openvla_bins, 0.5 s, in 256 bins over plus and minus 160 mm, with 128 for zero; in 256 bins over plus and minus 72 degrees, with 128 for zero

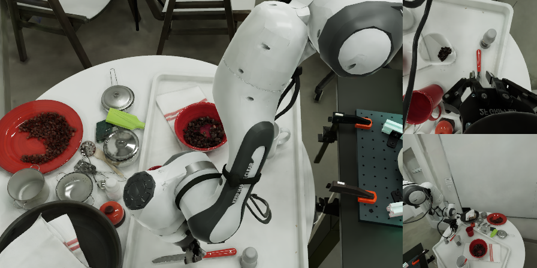R -4 264 1086, 32 48 82, 10 84 -53, 34. Camera 1132, 0 -54 -84

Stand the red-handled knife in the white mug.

128 128 128 128 128 128 104
